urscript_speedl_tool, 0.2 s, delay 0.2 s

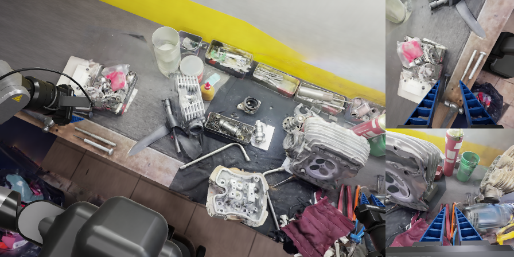R 544 895 38, 20 72 67, 98 -9 -19, 22. L -371 878 315, 30 95 12, -1 13 -99, 45. Camera 1004, 0 96 28, 100 0 0

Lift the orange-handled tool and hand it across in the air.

speedl(in_tool([-0.011, 0.029, 0.011, -0.09, -0.08, 0.12]), a=5) # right
rq_move(202) # right
speedl(in_tool([0.000, 0.000, 0.000, 0.00, 0.00, 0.00]), a=5) # left
rq_move(140) # left
